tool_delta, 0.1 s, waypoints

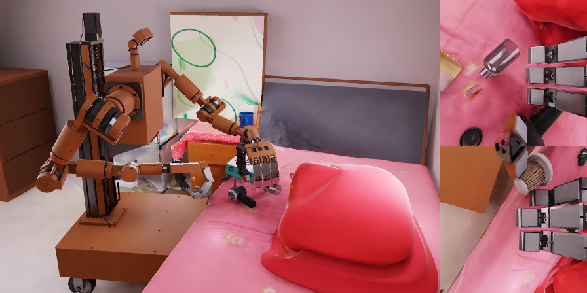R -110 819 1625, -8 98 -17, -74 6 68, 18, tips -138 -53 129, -137 -96 124, -91 -103 116, -71 -129 105. L 149 789 1691, -5 97 25, 80 19 -56, 35, tips -136 63 125, -131 103 125, -107 130 125, -83 154 113. Camera 860, 0 34 94, 100 0 0

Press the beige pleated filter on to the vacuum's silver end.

R519485500494507509499t500500500i500500501m499499500r499499500 L501501500500501499498t500500500i500500500m501499500r500500500
